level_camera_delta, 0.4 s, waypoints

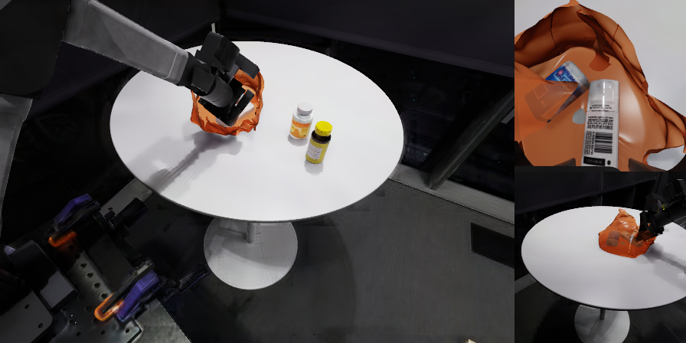R -68 434 574, 26 70 67, 78 25 -57, 60. Camera 472, 4 75 66, 100 -5 0

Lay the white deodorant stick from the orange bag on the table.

R502517506501501500501
